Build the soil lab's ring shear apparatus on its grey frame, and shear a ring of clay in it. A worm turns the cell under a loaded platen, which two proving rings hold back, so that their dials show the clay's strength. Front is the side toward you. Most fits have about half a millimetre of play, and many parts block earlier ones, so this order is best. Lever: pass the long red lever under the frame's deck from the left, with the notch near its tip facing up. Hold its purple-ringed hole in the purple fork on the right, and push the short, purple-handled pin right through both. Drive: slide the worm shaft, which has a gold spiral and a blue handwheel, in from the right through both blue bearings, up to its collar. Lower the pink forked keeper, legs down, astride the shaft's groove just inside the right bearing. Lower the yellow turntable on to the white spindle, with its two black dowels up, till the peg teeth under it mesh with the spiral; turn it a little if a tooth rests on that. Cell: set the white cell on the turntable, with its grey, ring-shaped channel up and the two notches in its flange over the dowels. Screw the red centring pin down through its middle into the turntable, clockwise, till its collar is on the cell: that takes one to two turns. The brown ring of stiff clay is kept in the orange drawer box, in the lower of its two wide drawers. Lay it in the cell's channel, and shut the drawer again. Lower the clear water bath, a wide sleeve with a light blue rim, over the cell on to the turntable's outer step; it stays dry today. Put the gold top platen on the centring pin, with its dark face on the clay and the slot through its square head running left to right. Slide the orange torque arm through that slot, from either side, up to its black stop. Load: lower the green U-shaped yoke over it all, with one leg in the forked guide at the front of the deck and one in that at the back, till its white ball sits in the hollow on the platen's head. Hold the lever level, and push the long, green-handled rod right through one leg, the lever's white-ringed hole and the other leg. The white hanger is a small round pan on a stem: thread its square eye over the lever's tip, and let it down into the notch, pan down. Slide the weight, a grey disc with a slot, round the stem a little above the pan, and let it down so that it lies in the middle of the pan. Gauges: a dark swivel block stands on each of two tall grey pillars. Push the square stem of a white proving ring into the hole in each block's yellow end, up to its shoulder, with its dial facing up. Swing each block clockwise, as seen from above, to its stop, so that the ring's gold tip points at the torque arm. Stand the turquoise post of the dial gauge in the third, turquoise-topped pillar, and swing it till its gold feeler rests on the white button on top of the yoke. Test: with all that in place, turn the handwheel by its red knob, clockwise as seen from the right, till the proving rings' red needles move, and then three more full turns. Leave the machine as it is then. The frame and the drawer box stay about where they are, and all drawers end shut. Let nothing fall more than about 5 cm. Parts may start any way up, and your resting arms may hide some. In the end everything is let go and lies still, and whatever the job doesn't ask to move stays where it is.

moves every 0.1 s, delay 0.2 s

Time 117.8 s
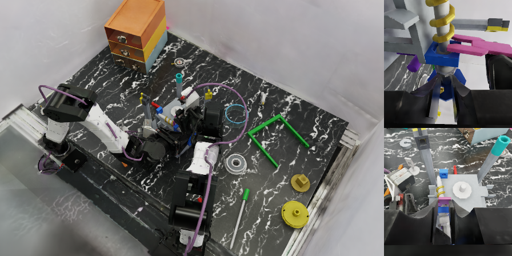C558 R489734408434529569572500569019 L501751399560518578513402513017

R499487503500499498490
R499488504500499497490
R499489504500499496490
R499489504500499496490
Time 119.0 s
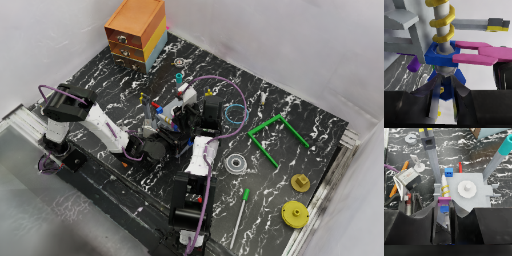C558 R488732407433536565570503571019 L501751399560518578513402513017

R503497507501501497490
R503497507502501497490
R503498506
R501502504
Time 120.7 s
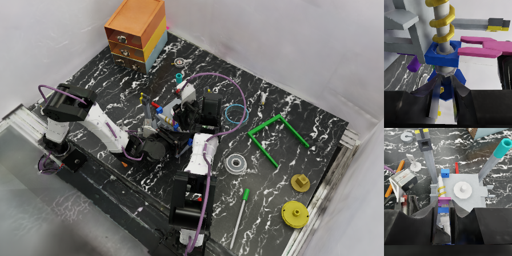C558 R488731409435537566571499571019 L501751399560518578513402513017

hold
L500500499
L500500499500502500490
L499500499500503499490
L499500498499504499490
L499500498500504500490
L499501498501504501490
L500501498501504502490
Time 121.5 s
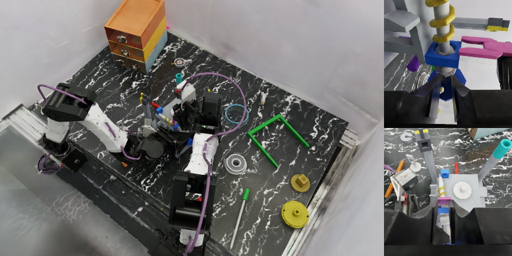C558 R488731409435537566571499571019 L501751399563518576511402514017

L500501498501504502490
L500501498501504502490
L499501498501504501490
L499501498501505501490
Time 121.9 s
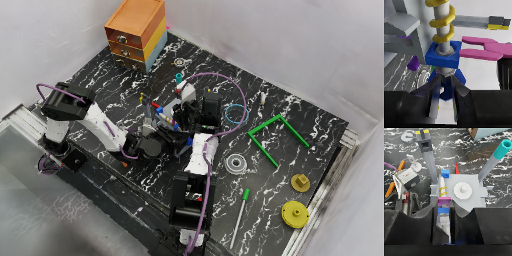C558 R488731409434537566570499571019 L501751399565518574511402514017

L500501498501505501490
L500501497501505502490
L500501497501504502490
L500501497501504501490
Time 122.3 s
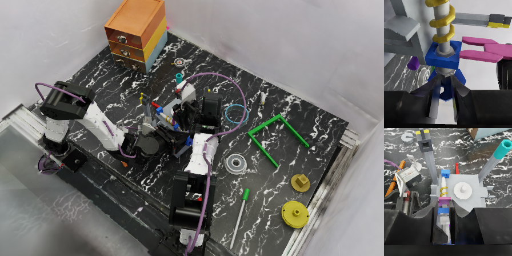C558 R488731409434537566570499571019 L500750399568519571511402515017

L500500497501504501490
L500500498501504501490
L500501498501503502490
L500501498
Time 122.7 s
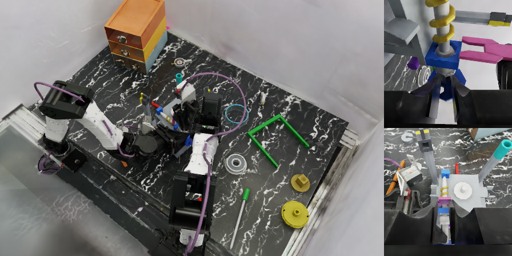C558 R488731409434537566570499571019 L500750398570519569512402515017

hold
hold
hold
hold
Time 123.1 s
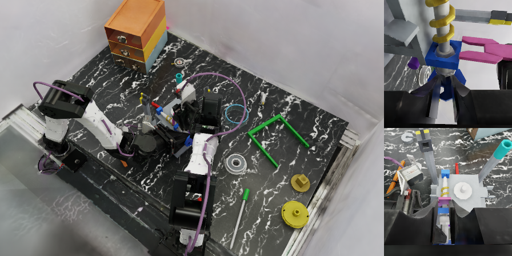C558 R488731409434537566570499571019 L500750398571519568513402514017

hold
hold
L500500500
L499500501
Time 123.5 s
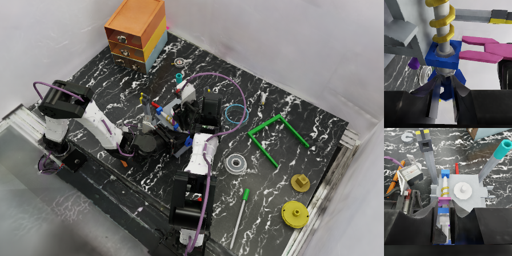C558 R488731409434537566570499571019 L500751398571519567514402514017

L498500502
L497500503
L496500504
L495500505
L494500506
L494500507
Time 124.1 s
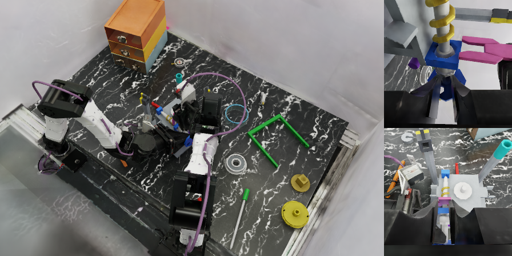C558 R488731409434537566570499571019 L500751398572520566514402514017

L493500508
L493500508
L493500509
L493500509
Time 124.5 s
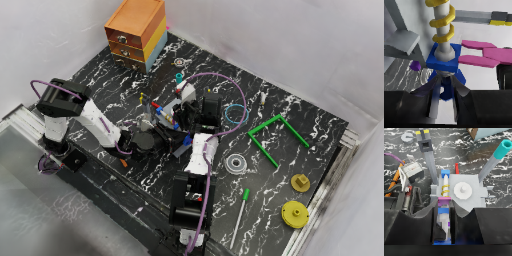C558 R488731409434537566570499571019 L499751399573520566514402514017

L493500509501497499490
L493500509502497499490
L494501508502496499490
L494500508501496499490
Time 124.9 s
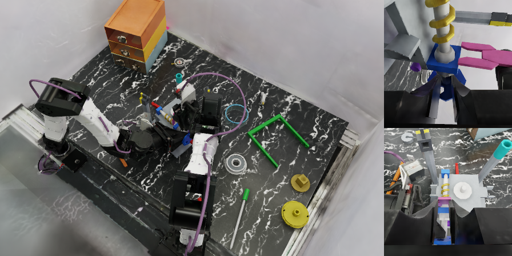C558 R488731409434537566570499571019 L498751399574520565515402514017

L495500509501495500490
L495500509501495500490
L495500508501496500490
L495500508501496500490
L496500508501496500490
L496500507501496500490
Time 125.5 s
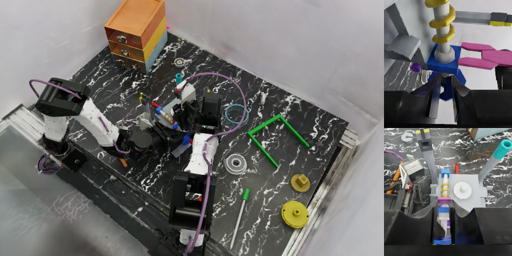C558 R488731409434537566570499571019 L498751399574520564514402514017

L497500507501496500490
L497500507501496500490
L500500503
hold
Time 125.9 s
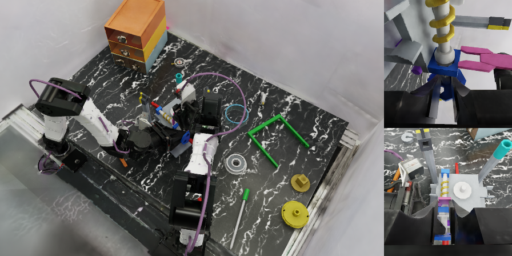C558 R488731409434537566570499571019 L497751401572519567514402513017

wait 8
R499502499 L501500500
R499503499 L500500501
R499504499
R500505499 L499500502
R500506498
R501507498 L499500502
R501508497
R501509497
R500509497
R499509497
R499509496
